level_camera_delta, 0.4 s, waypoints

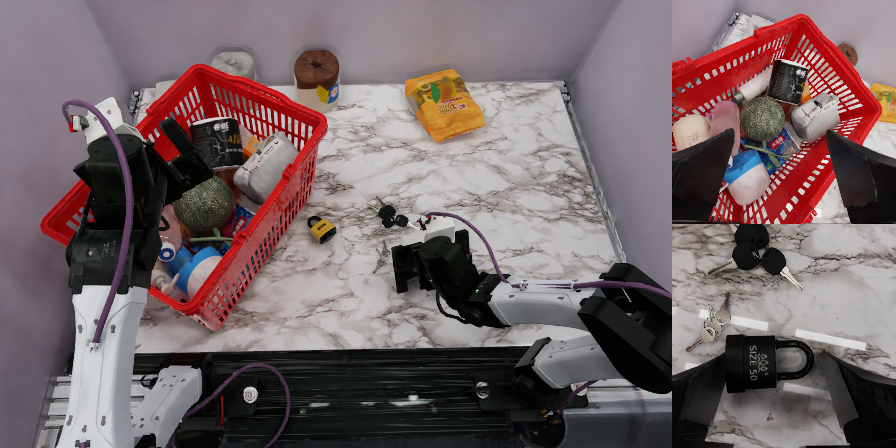R 177 918 423, -21 60 77, 96 -1 27, 104. L -265 607 444, -18 38 91, 90 -31 30, 104. Camera 938, 0 87 49, 100 0 0

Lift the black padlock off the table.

R497499500500498500501 L500500500
